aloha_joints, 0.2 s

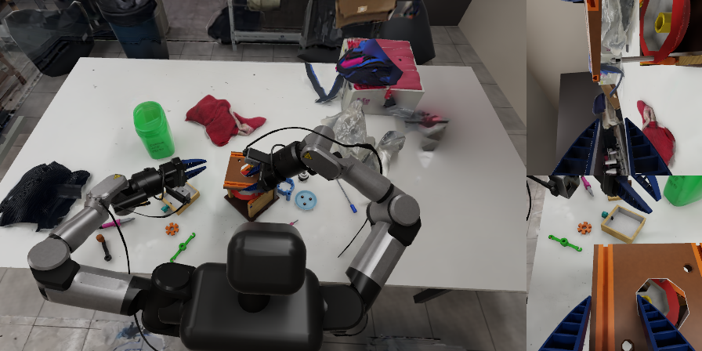R joints -99 -60 53 -94 59 -70 67, 378 44 236, 5 70 -71, 100 -7 -1, 49. L joints 114 111 110 -109 21 -33 107, 455 211 219, 58 -79 -21, -15 15 -98, 27. Camera -130 -32 1051, 55 3 -83, 5 -100 0
[1.991, 1.945, 1.917, -1.903, 0.365, -0.573, 1.860, 0.26, -1.734, -1.049, 0.919, -1.648, 1.038, -1.225, 1.173, 0.48]

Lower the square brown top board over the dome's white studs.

[1.991, 1.945, 1.917, -1.903, 0.365, -0.573, 1.860, 0.27, -1.745, -1.041, 0.945, -1.636, 1.033, -1.211, 1.152, 0.06]
